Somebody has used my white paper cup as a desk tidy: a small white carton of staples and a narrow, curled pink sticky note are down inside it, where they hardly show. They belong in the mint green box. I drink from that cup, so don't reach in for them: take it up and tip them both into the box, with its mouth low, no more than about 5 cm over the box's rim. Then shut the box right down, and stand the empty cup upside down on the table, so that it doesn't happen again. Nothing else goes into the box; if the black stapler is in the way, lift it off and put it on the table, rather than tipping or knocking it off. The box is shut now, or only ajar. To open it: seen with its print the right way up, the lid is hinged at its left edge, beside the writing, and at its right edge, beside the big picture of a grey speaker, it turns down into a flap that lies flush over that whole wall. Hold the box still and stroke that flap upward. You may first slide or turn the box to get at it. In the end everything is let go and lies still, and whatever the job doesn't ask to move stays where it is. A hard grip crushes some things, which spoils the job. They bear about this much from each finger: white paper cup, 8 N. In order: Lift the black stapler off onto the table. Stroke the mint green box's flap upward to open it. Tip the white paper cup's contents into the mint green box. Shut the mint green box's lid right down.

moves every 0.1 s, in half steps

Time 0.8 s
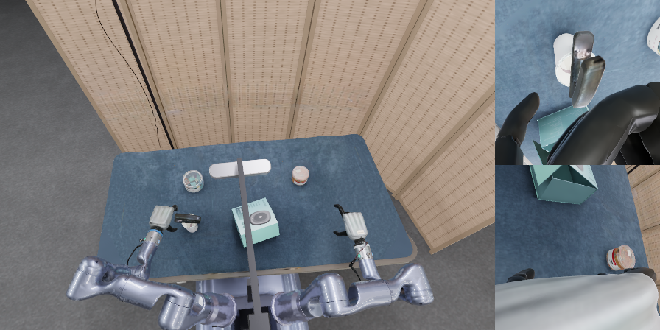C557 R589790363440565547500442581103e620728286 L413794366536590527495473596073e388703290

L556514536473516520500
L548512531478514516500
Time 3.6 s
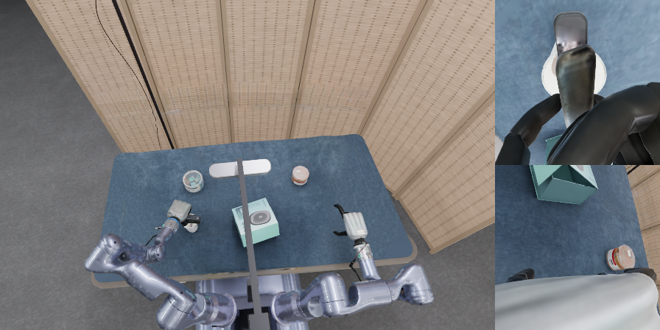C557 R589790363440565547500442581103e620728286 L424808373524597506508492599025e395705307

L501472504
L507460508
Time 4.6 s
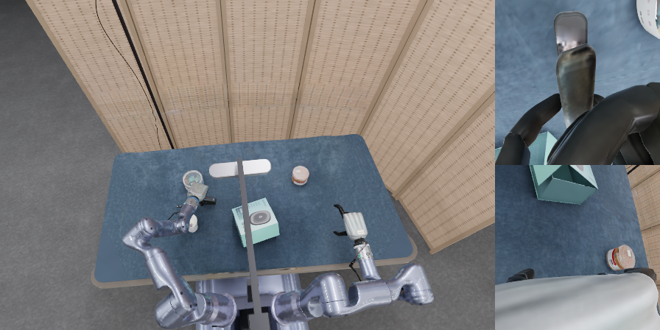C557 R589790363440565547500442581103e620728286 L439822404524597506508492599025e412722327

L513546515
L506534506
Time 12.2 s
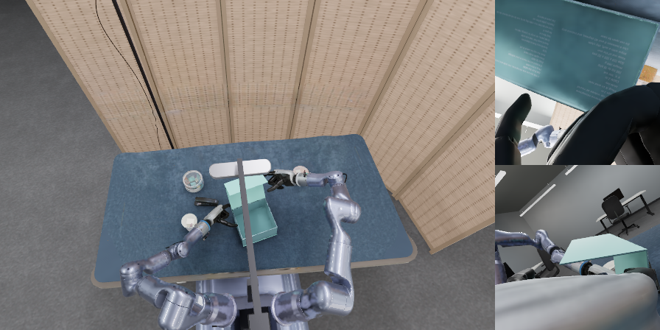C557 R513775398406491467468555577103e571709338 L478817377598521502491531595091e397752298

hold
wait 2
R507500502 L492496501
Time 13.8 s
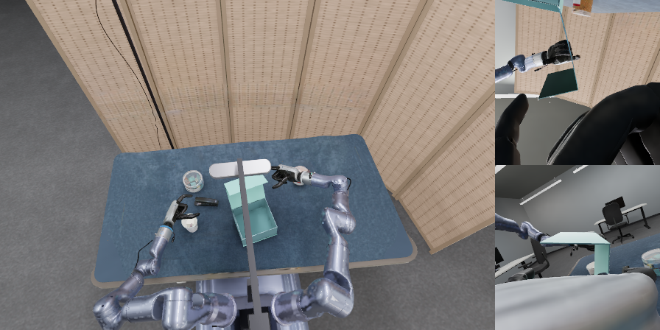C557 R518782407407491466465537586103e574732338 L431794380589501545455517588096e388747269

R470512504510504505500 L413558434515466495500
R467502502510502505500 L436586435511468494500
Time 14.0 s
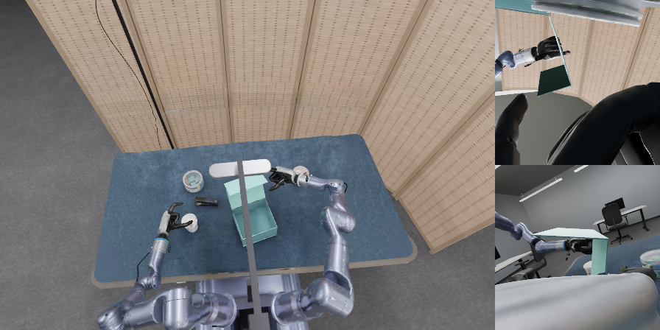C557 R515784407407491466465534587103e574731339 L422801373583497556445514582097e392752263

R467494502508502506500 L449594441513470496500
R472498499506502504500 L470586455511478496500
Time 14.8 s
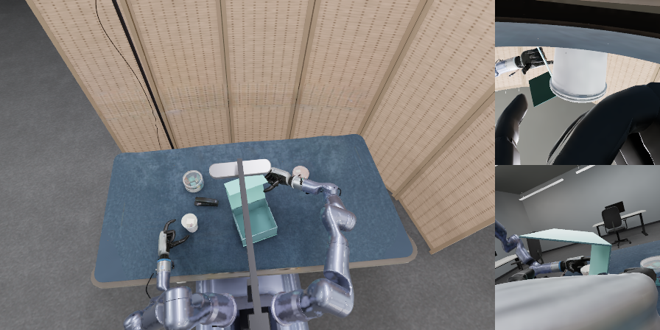C557 R509784405407490466465530588103e573728339 L415820364572490569432509572097e404768262

R499496503
R499496503
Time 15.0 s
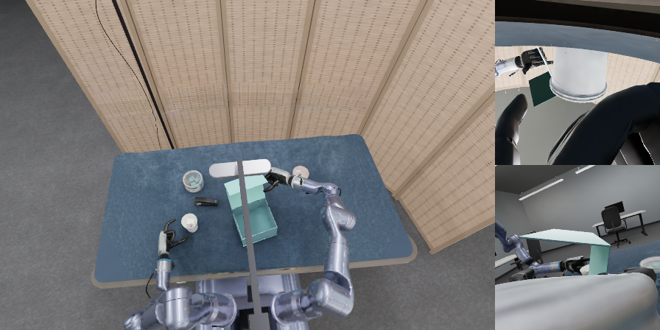C557 R509784405406490466465530589103e573728339 L415820364572490569432509572097e404768262

hold
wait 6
L509506510
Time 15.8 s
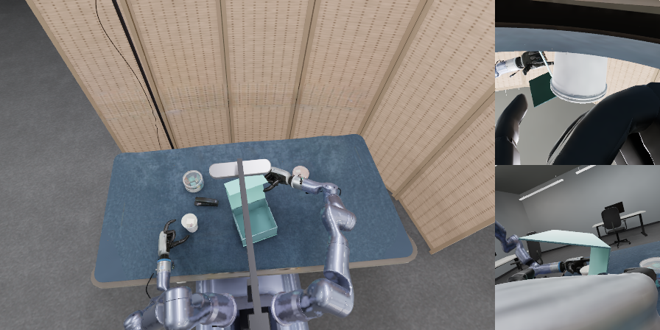C557 R509784406406490466465530589103e573728339 L416820364572490569432509572097e405769262

L519512519
L528510529500500500493
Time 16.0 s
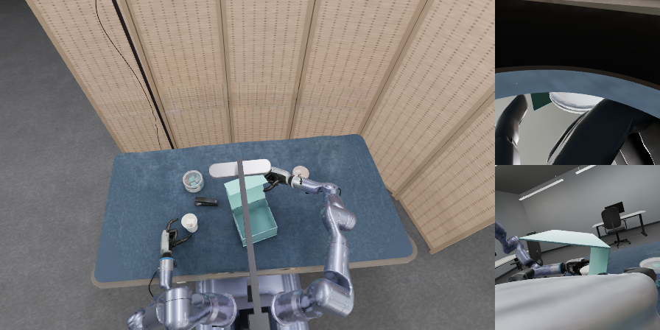C557 R509784406406490466465530589103e573728339 L417821366572490569432509573097e406770263

L530508532500500500493
L528504529499500498480
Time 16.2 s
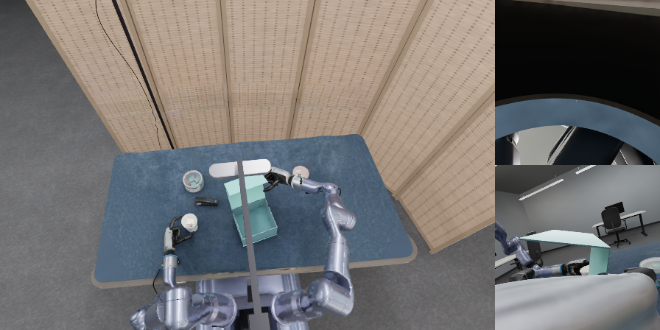C557 R509784406406490466465530589103e573728339 L421822369572490569432509573090e407772266

L523502526500498500482
L514500518500498500487
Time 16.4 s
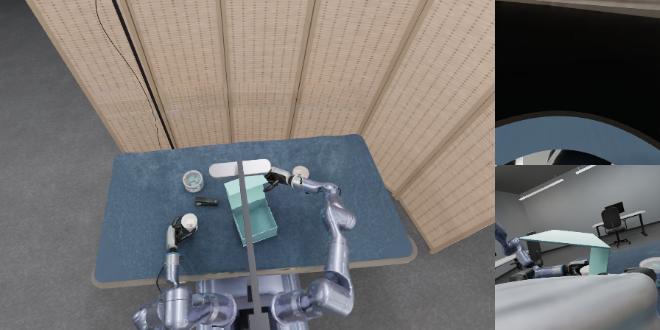C557 R509784406406490466465530589103e573728339 L424823372572491569432509572075e409773267

L513498513499500498493
L504498505499500498490e493496511
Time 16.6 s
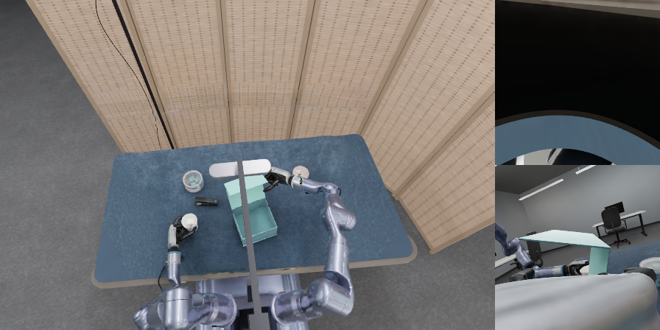C557 R509784406406490466465530589103e573728339 L424823373572490569432509572068e409773268

L501498502500500500492e492496509
hold
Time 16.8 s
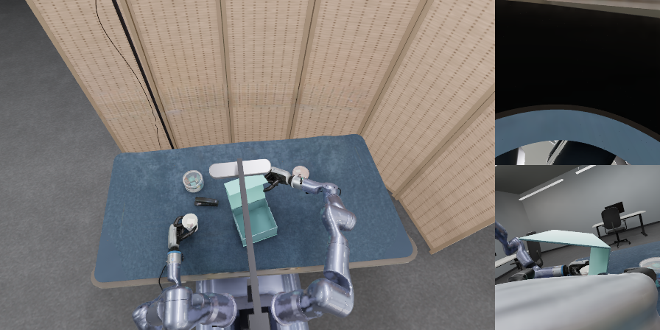C557 R509784406406490466465530589103e573728339 L425822373572491569432509572064e408772268

hold
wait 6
L500494500
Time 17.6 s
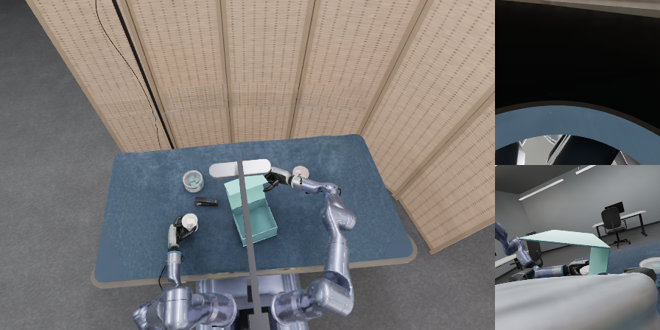C557 R509784406406490466465530589103e573728339 L424822373572491569432509572064e408772268

L500488500
L498476501
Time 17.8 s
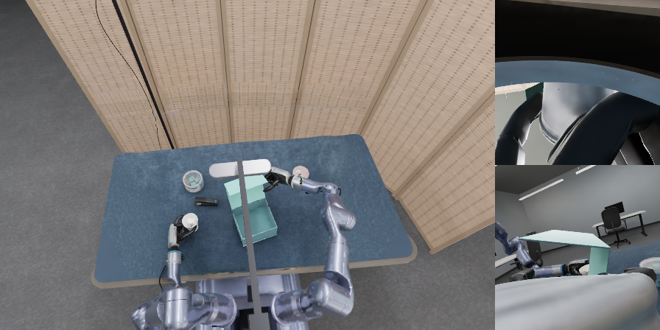C557 R509784406406490466465530589103e573728339 L425821373572491569432509573064e407771267

L496466501
L521462506494508508500
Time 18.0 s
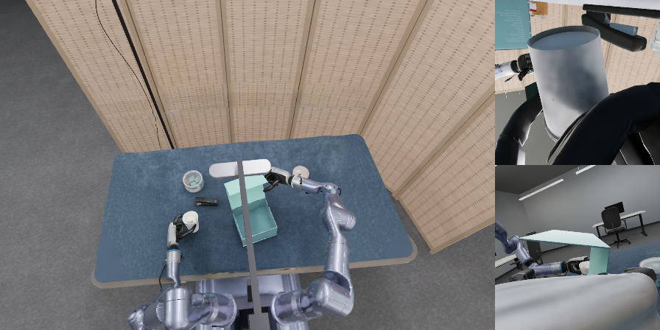C557 R509784406406490466465530589103e573728339 L426817373573493568433508573063e405769265

L547466510487518519500
L567460512487522523500e465462495
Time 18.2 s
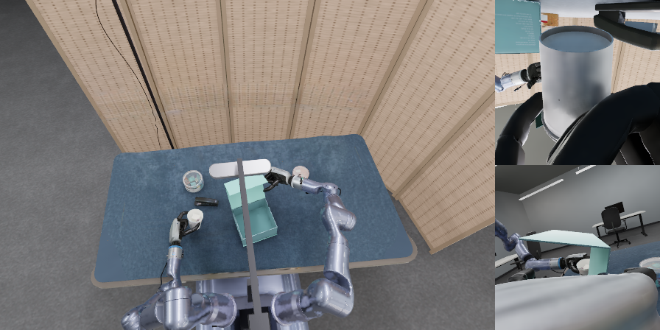C557 R509784406406490466465530589103e573728339 L432813374578503562438505578063e402766264

L570456508487522523500e470468497
L576450507489520518500
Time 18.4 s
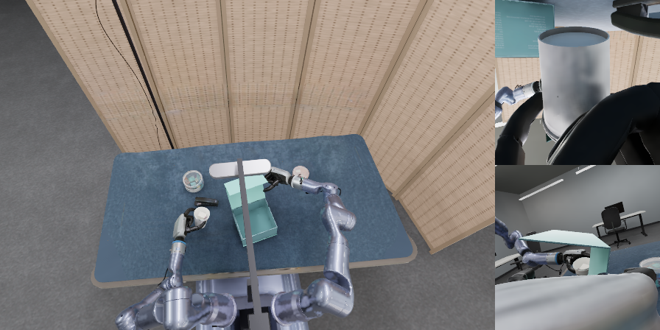C557 R509784406406490466465530589103e573728339 L440809375582515555444503583063e399763264

L575450503491518518500
L574450501495514516500
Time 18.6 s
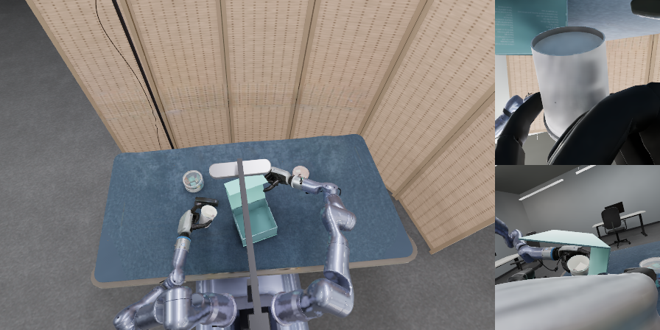C557 R509784406406490466465530589103e573728339 L446805375584522550448501586063e398762264

L577448502496510514500
L580454501497508516500
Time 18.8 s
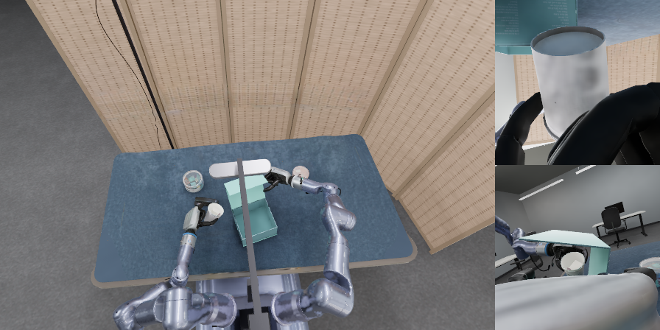C557 R509784406406490466465530589103e573728339 L456798375584530546453497588063e397761270

L582460500497508518500
L585470502501506523500
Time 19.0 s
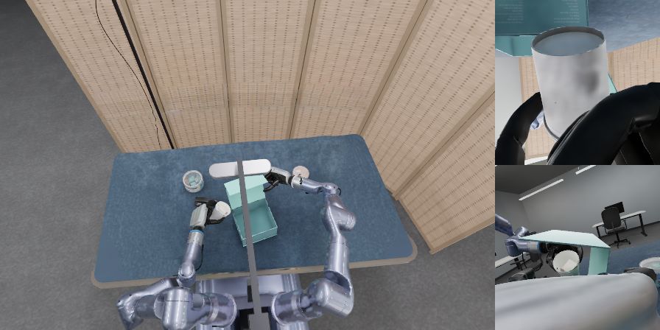C557 R509784406406490466465530589103e573728339 L464795375582538543456493590063e398762277

L592478504504504524500
L582492507504502524500
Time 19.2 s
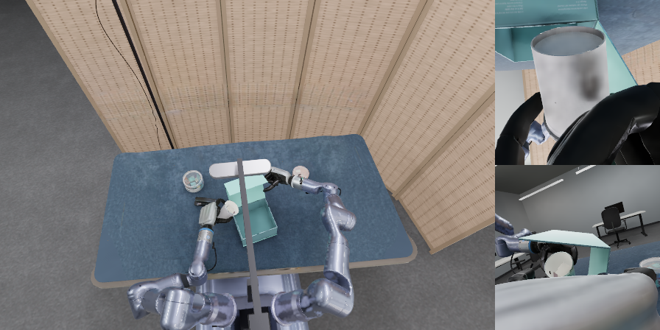C557 R509784406406490466465530589103e573728339 L471793376579544543458488590063e402766284

L571498510505502522500e562528579
L547506510503500516500e546512563
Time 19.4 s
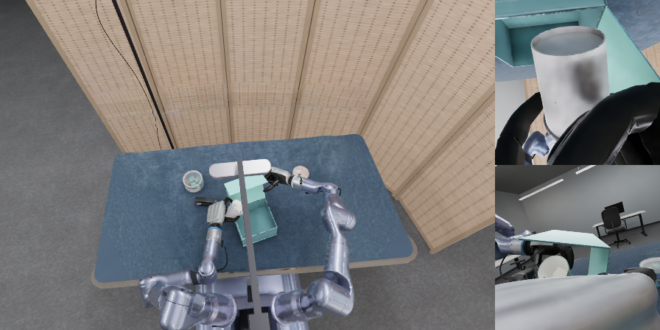C557 R509784406406490466465530589103e573728339 L480793377575551543460483590063e409769293

L533508506502500514500
L514506504501500508500
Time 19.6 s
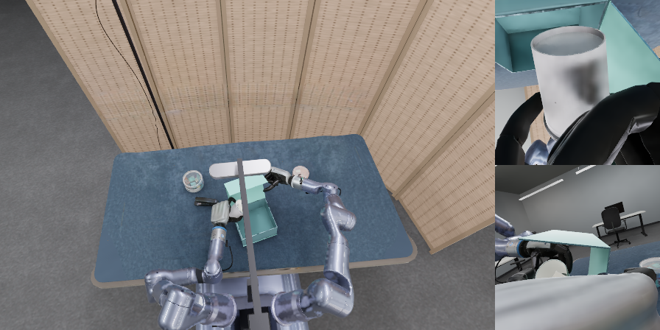C557 R509784406406490466465530589103e573728339 L483794377573554543461481590063e412770296

L505500503
hold
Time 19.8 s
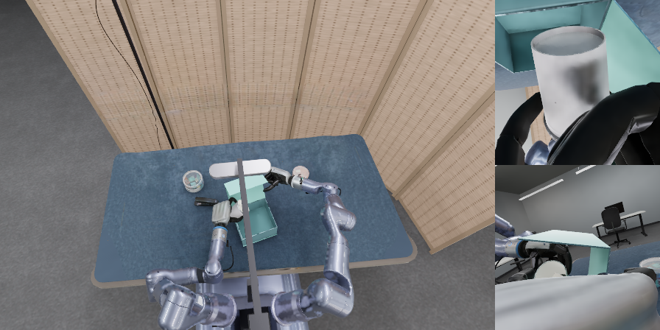C557 R509784406406490466465530589103e573728339 L483794377573554542462481590063e413770297

hold
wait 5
L503502501504504505500
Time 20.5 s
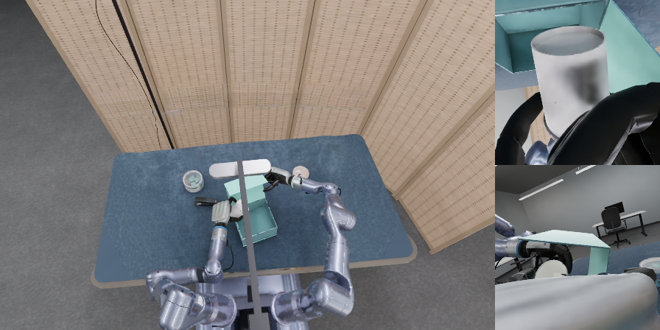C557 R509784406406490466465530589103e573728339 L483794377573554543461481590063e413770297

L504504501506508513500
L510508499509514522500
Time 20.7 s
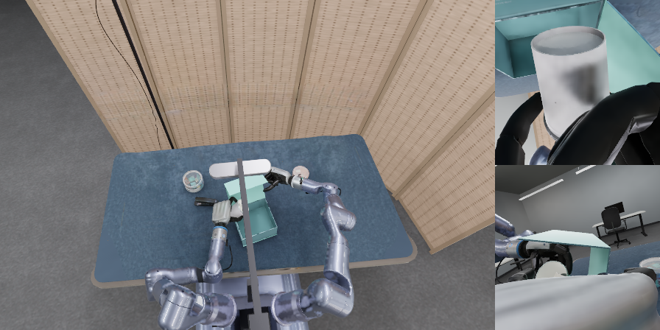C557 R509784406406490466465530589103e573728339 L483795378570557542466475591062e412769298

L514510498511516528500e495474537
L515512499513518534500e498472545
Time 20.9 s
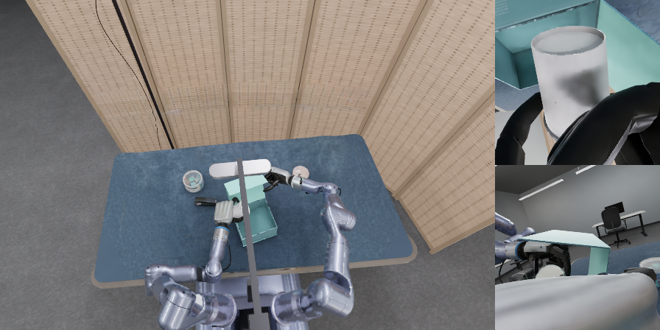C557 R509784406406490466465530589103e573728339 L485796378568561541472470591062e412767301

L513512500514518535500
L513514500512518536500
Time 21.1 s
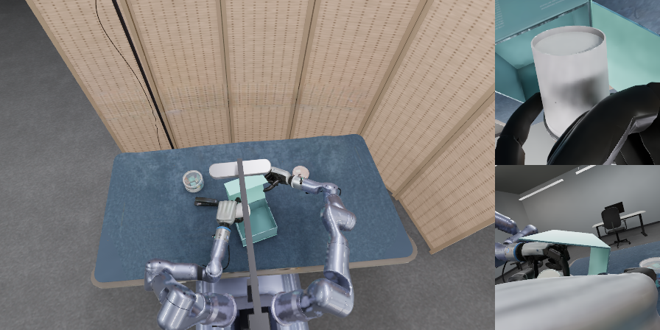C557 R509784406406490466465530589103e573728339 L486797378562568540483462591062e412765304

L516516497511518539500
L516518497509516539500
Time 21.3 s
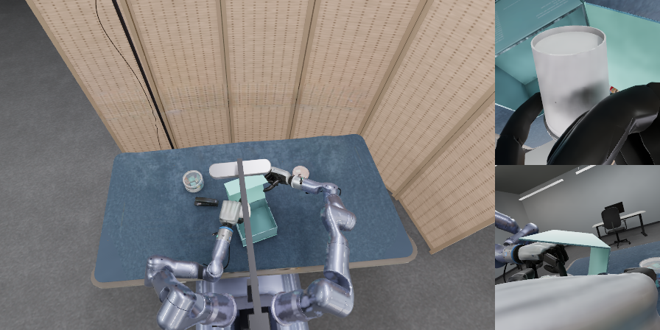C557 R509784406406490466465530589103e573728339 L487799378551577539498456590062e413763308

L516520497508514537500e521482537
L512518498508514537500e521480539
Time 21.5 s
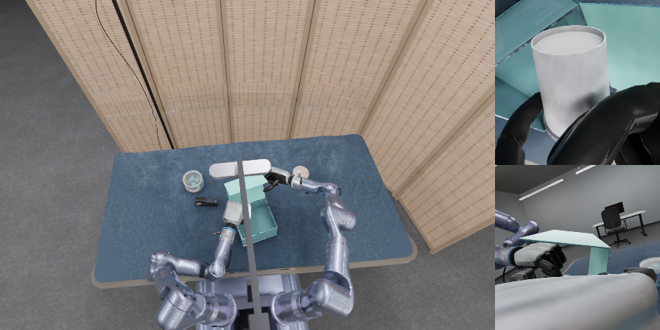C557 R509784406406490466465530589103e573728339 L489801378545581539506454589062e415762311

L509516497511516539500
L508512497511514539500
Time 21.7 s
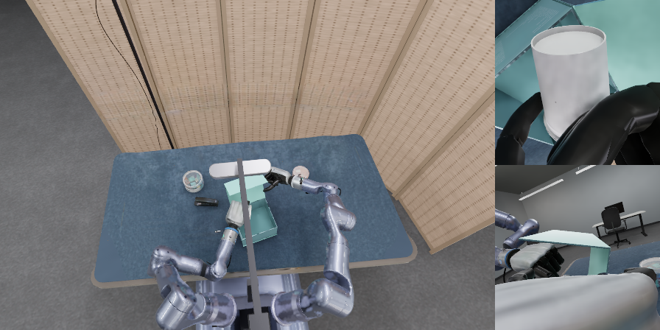C557 R509784406406490466465530589103e573728339 L490803377532586540521452586062e417760315

L508508499513514538500
L508504499512516536500
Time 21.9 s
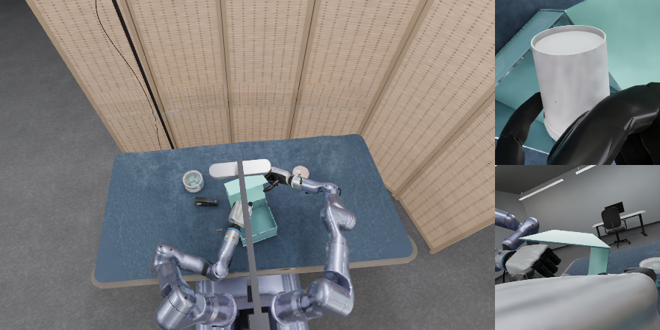C557 R509784406406490466465530589103e573728339 L491803378522588543532452582062e419758317

L506504500512516536500
L506502500514514535500
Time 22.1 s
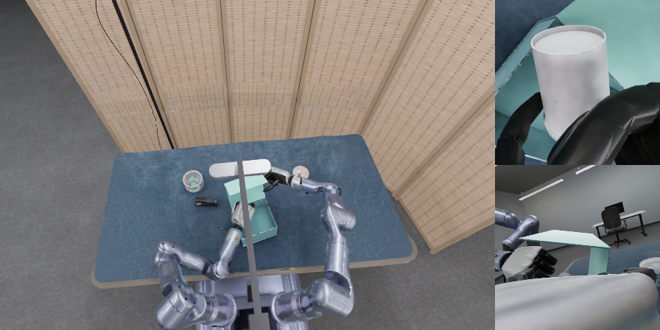C557 R509784406406490466465530589103e573728339 L491803378512588546543453577062e421757320

L506502500514514537500
L508502499514514537500e532484525
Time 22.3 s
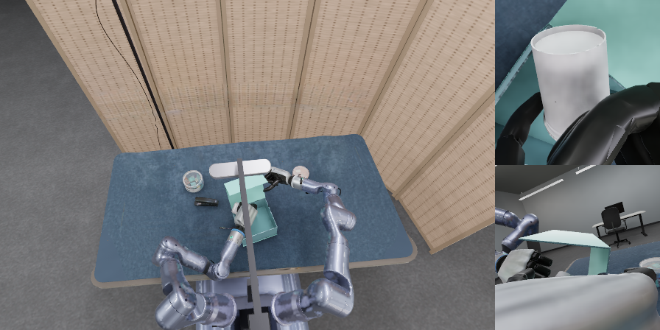C557 R509784406406490466465530589103e573728339 L492803378502586551553456572062e423755322

L509502497516512535500
L509500497516512537500
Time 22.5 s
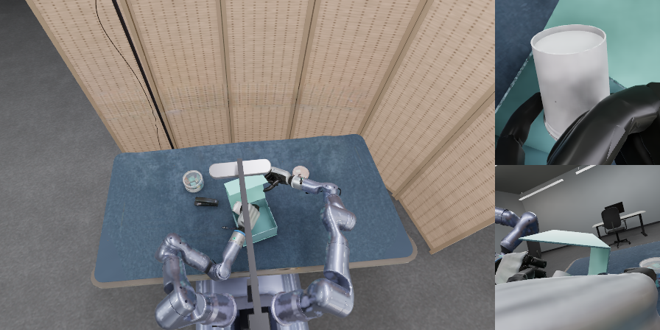C557 R509784406406490466465530589103e573728339 L493803378493582556562459567062e426754324

L513502494516512537500
L513502496518512534500
